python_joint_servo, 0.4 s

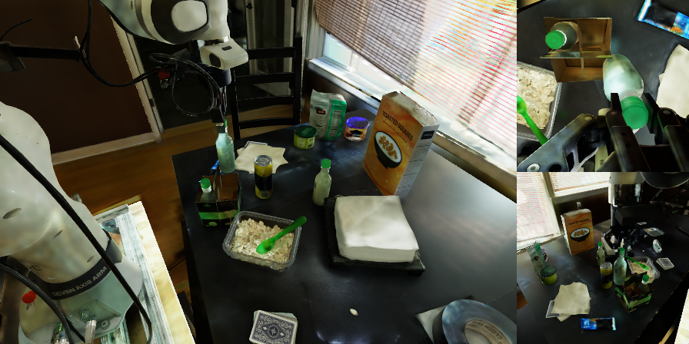R joints 2 -17 22 -150 9 133 50, 377 168 281, -1 1 -100, 54 84 1, 25. Camera 153 -392 625, 39 65 -65, 84 -53 -4
arm.servo_j([0.043, -0.300, 0.377, -2.616, 0.158, 2.326, 0.880])
arm.gripper.move(0.025)

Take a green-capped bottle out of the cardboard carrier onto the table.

arm.servo_j([0.028, -0.019, 0.429, -2.491, 0.003, 2.474, 1.051])
arm.gripper.move(0.000)
